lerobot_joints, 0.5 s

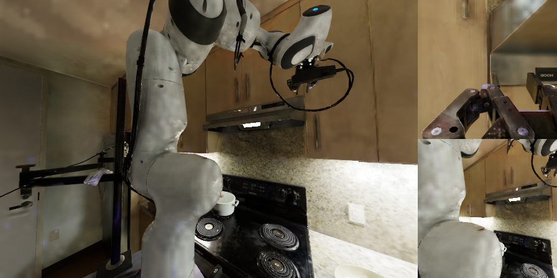R joints 18 -10 -29 -97 46 139 -56, 681 -79 956, 85 35 -41, -38 93 0, 40. Camera -90 -273 685, 60 80 4, 80 -60 -2
{"j1.pos": 18.1, "j2.pos": -9.6, "j3.pos": -29.4, "j4.pos": -96.8, "j5.pos": 46.1, "j6.pos": 139.3, "j7.pos": -56.3, "grip.pos": 45}

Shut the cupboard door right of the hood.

{"done": true}
